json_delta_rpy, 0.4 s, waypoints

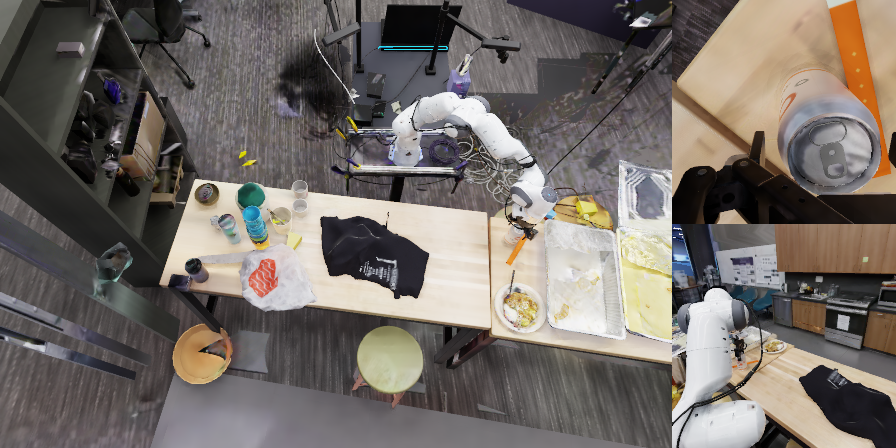R 499 475 97, -2 -1 -100, 83 56 -2, 88. Camera 1412 -373 1897, -47 0 -88, 0 100 0

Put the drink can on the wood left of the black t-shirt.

{"arm": {"position": {"x": -2.9, "y": 1.6, "z": -4.2}, "rotation": {"roll": 0.7, "pitch": -1.3, "yaw": -1.3}}}
